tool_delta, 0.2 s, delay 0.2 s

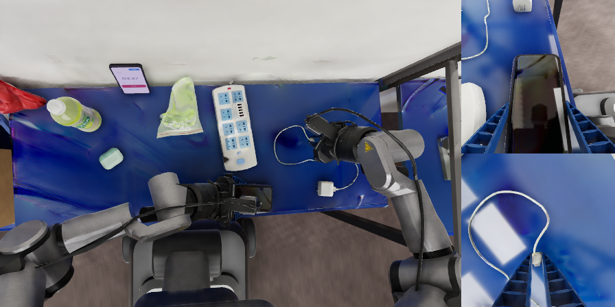R 348 837 68, -21 97 14, 53 0 85, 13. L 131 844 -100, 70 71 -3, -4 0 -100, 78. Camera 870, 12 99 3, 99 -12 0

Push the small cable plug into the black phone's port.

R504500486500500460487 L511498491501501500459
